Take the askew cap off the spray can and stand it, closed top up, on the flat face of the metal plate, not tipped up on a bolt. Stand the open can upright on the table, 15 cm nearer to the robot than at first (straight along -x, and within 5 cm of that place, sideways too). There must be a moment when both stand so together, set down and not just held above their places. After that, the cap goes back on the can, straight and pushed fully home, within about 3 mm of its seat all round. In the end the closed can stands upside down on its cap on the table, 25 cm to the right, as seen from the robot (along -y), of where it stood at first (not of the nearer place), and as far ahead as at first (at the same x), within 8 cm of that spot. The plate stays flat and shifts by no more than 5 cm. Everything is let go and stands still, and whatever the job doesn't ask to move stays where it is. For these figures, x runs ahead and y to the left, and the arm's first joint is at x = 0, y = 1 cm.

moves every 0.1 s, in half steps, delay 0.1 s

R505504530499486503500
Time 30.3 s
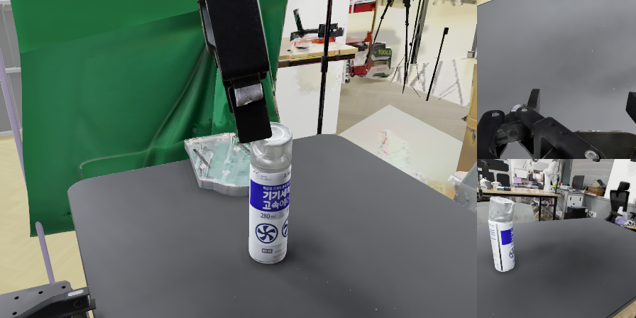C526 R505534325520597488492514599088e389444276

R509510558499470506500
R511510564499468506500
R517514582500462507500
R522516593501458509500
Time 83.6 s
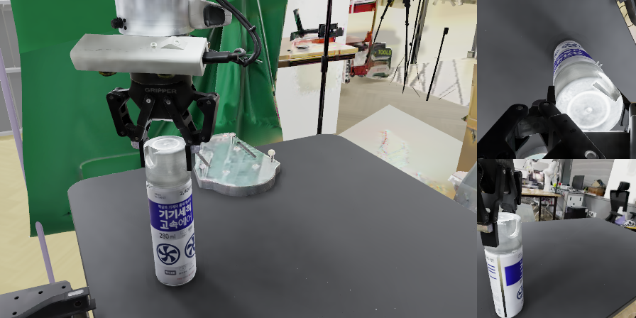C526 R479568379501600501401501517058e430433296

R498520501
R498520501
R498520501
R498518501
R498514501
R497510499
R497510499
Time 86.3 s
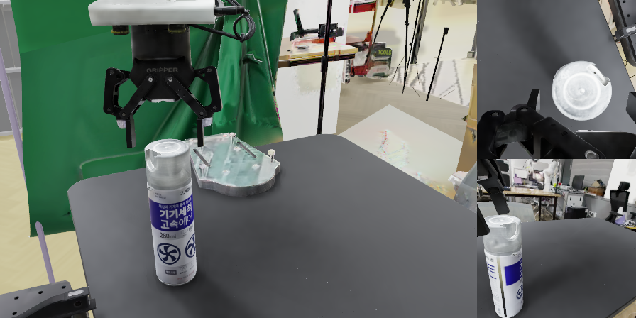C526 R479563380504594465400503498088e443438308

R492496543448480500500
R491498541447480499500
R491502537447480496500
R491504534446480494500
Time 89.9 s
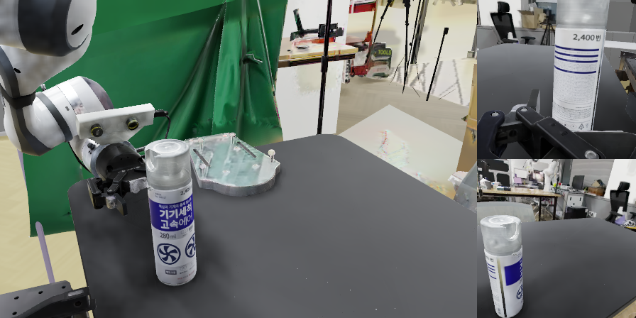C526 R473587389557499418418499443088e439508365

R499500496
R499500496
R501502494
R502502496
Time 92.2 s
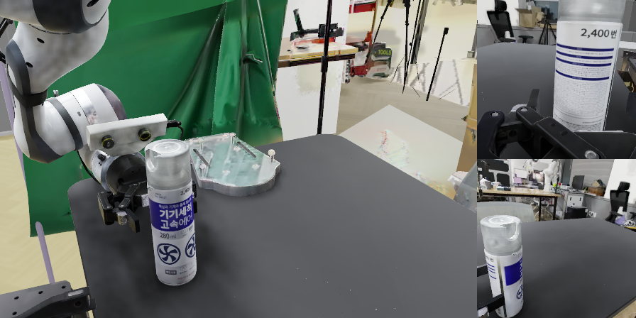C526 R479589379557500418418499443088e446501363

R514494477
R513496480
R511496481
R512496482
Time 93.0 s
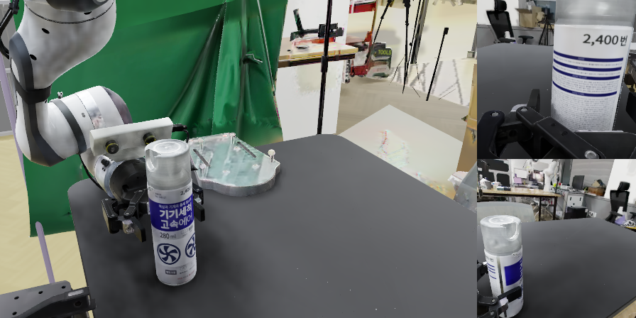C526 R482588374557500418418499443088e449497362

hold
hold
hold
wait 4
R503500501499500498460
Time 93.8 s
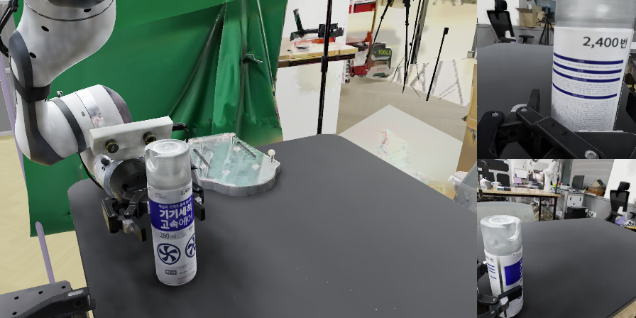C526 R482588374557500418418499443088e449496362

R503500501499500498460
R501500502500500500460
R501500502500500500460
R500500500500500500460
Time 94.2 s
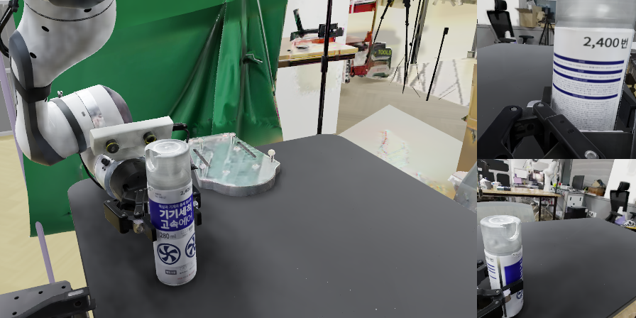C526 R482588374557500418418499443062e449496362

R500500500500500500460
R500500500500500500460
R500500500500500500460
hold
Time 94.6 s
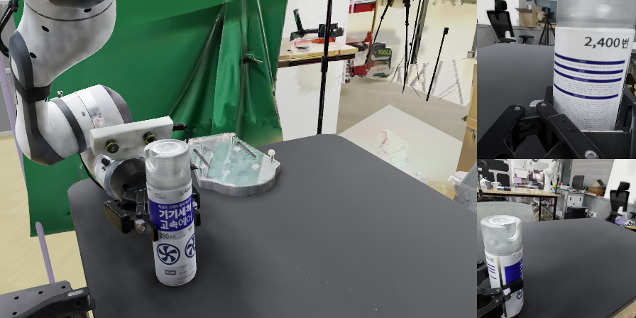C526 R482588374557500418418500443062e449494361

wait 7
R500456500502500496490
R500414500505500492490
R523386480509502485490
R543372460513506475490
R562400438513508472490
R572434424512510471490
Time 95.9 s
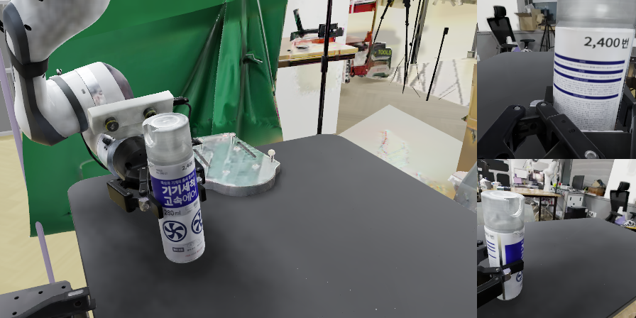C526 R487574372556500417417511445062e450486358

R573468422511510474490
R571486423511510474490
R567490428511508474490
R566488436511506474490
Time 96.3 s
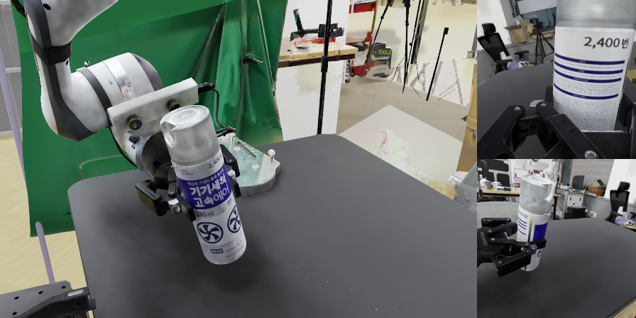C526 R499572361549498413416526452062e455479353

R568486439513506472490
R572484442513504472490
R573482443511504474490
R576482444511504474490
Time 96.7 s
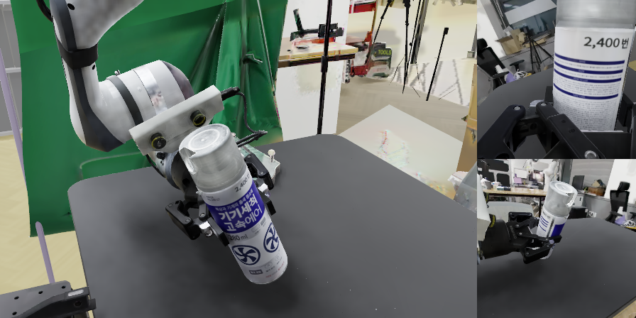C526 R509572351544498410418541459062e460476350

R576484444513504472490
R574486445513502472490
R576486444511502474490
R576486444511502474490
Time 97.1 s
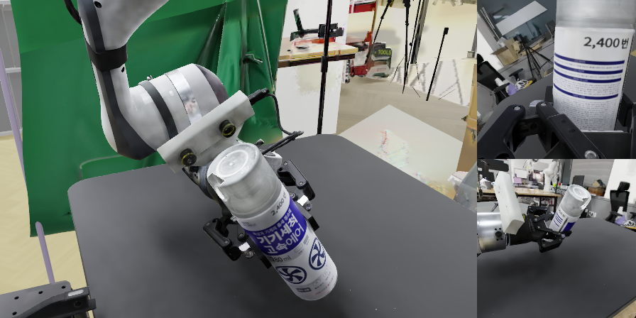C526 R520572341539499408423554467062e464474347

R575486447511502474490
R575486447511504474490
R577486445510504472490
R576486448510504472490
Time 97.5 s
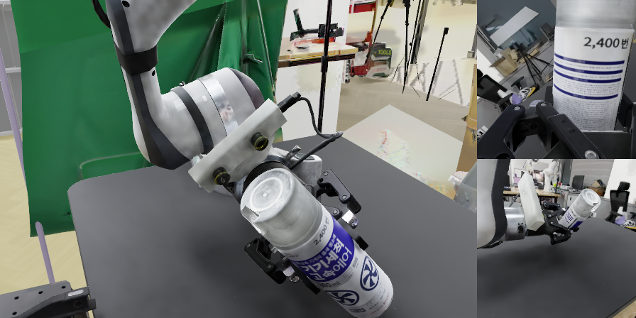C526 R531572331534500406430566475062e469473344

R555486467507500481490
R532486487518498448490
R514486503530494411490
R505486511538494382490
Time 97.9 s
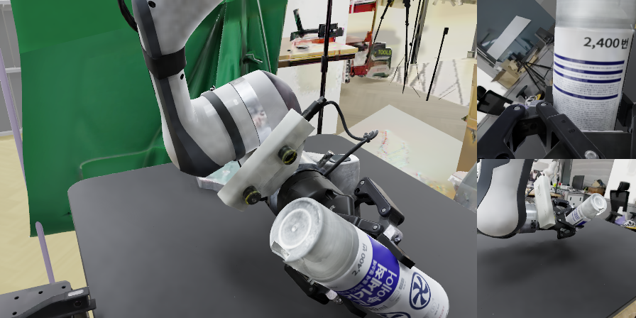C526 R537572326531502405448584485062e471473342

R502486513541494368490
R500486512543496365490
R499486510544496362490
R498486508544498362490
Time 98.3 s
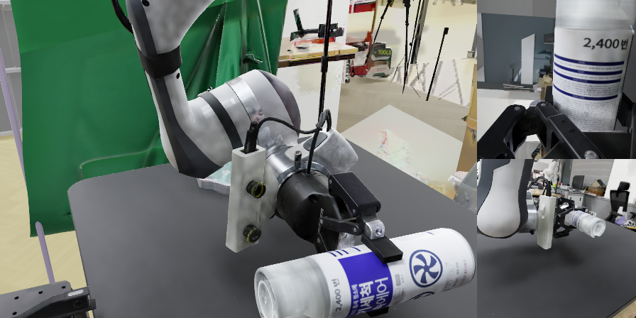C526 R538572326533502406515599507062e468472343

R498486508544498362490
R498488508547498362490
R500490507547498362490
R500492507545498364490
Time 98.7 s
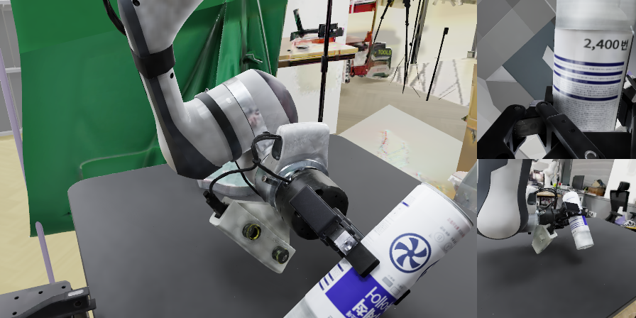C526 R537571326533502406576559528062e465472345

R500492507544498362490
R498512508529498405490
R499532510515498445490
R501544509501498476490
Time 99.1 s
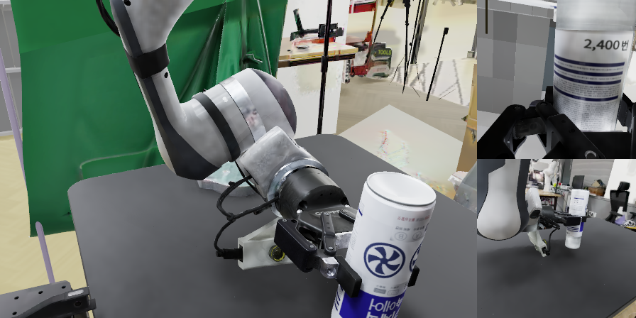C526 R537572326533503406594504533062e462473347

R504544509495498489490e490552535
R508534512494498494490e485548536
R508526516493496497490
R508520519493496497490
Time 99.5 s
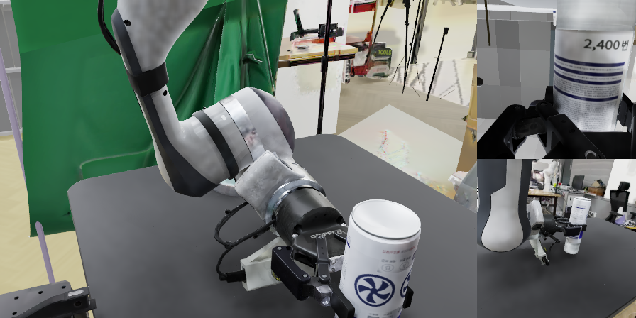C526 R537579325533503406594500533062e461477350

R506518517494496499490
R506514517494498499490
R507512515493498500490e483536525
R507514515493498500490e480538527
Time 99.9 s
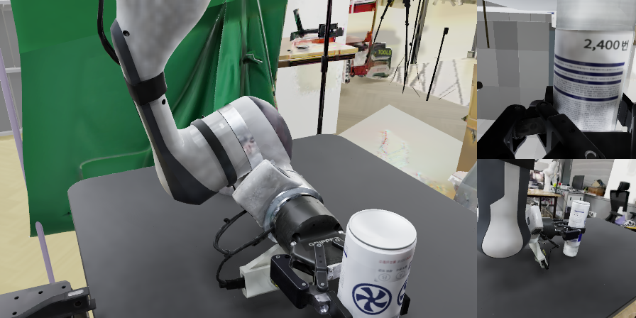C526 R536581325533503406594499533062e460479352

R507514515493498500490
R506512517491496501490
R506508517491496504490
R508504516491496504490e488528518
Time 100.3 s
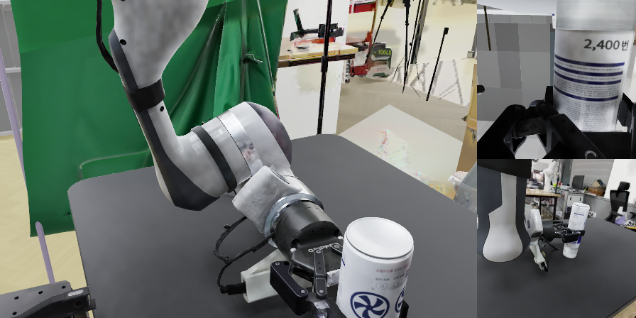C526 R536583325533503406594498533062e458481354

R507504515492498503490e491526515
R507504515492498503490
R508504516492498505490
R507504515493498504490
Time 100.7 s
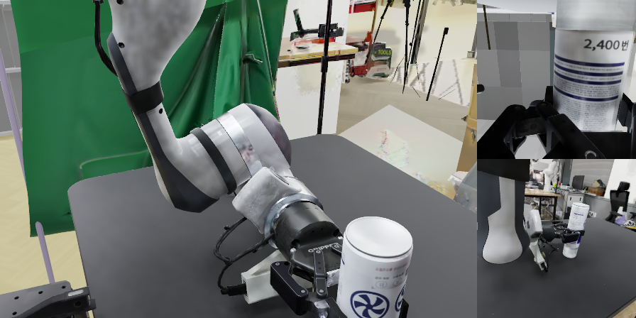C526 R537583326533502406594498533062e457483354

R505504511495498503490
R503504508
R501504504
R499504503
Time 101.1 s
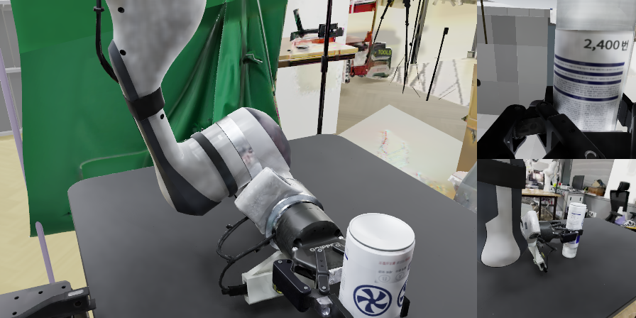C526 R537583327534499406594500534062e457484355

R498504501
hold
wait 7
R499504498500500500527
R499504498500500500527
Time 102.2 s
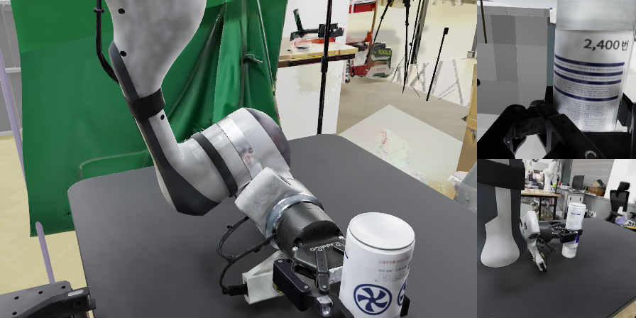C526 R538583327534499406594500534062e457485356

R499504498500500500527
R498498497500500500520
R501492494499502498512
R503490493
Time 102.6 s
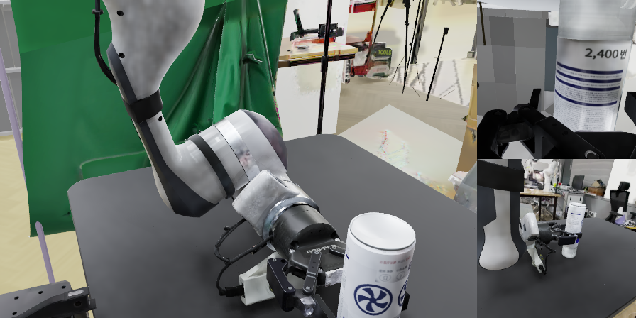C526 R537585328535500406594501535088e457485356

R503490493
R503490493
R501492494
R501492497
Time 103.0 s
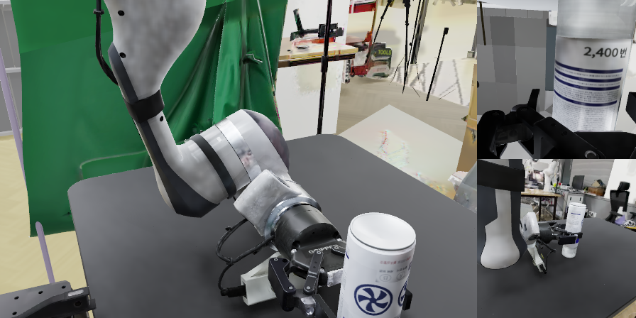C526 R538584327535500406594501535088e457485356

R497494499
R497494499
R497496502
R488488529
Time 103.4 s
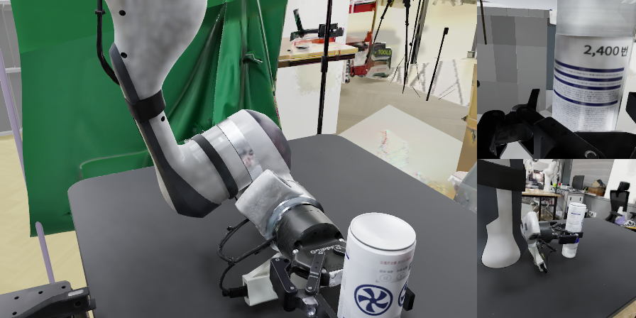C526 R538584327534500406594501534088e457485356

R478482555
R471478573
R474482567
R472460575e460496512
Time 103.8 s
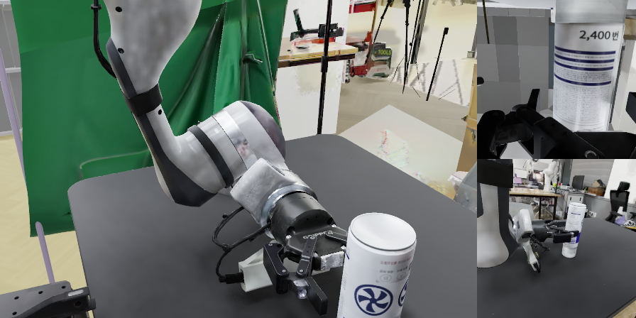C526 R535581334534500406594498534088e455485356

R471436583e453488509
R479444566
R486462545
R495484518
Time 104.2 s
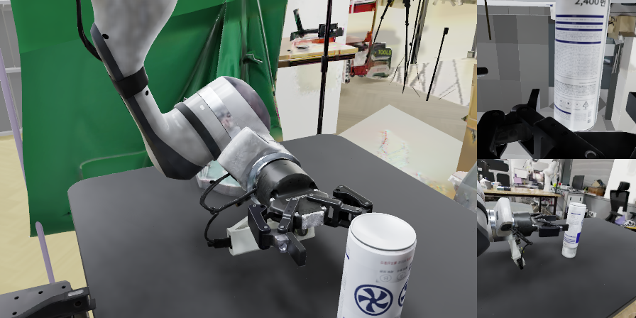C526 R531574345534500406594498534088e451484357

R501496502
hold
hold
R499504503
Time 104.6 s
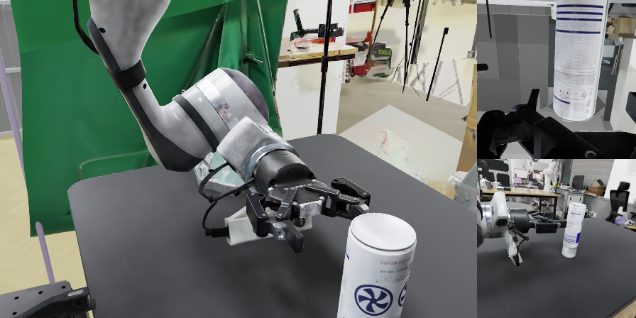C526 R531572344533500406594500533088e450483357

R499504503
R499504503
R501504502
hold
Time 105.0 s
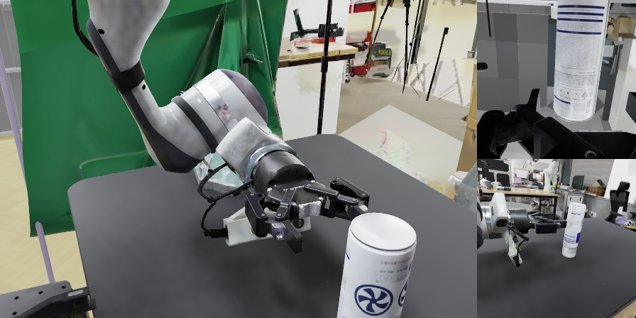C526 R531573345534500406594501534088e450483357

hold
hold
hold
hold
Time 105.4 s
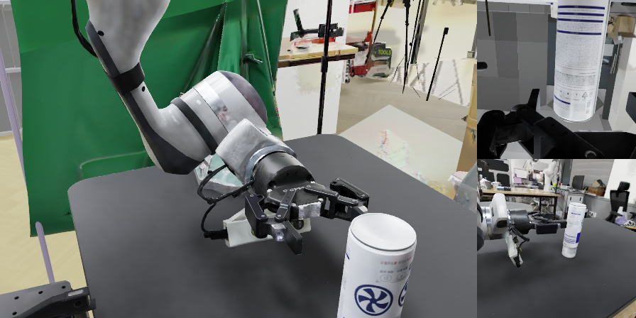C526 R531573344534499406594501534088e450483357

hold
hold
hold
hold
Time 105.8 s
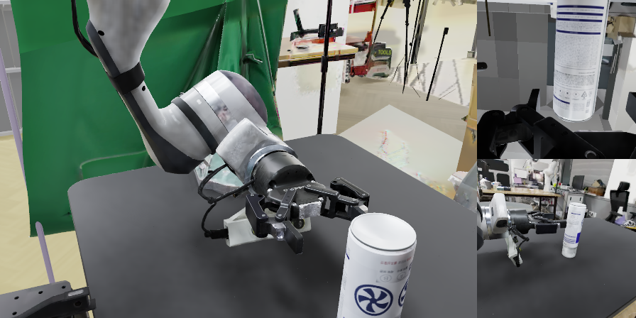C526 R531573345534499406594501534088e450483357

hold
hold
hold
hold
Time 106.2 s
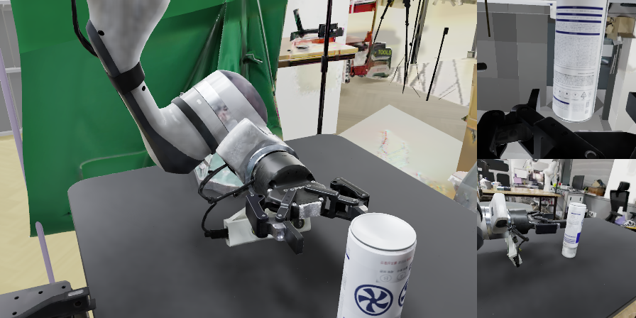C526 R531573345534500406594501534088e450483357

hold
hold
hold
hold
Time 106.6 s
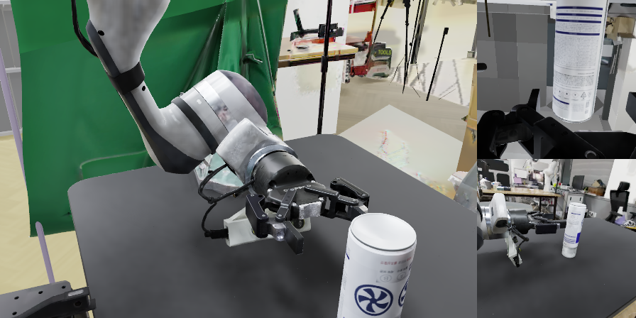C526 R531573345534500406594501534088e450483357

done
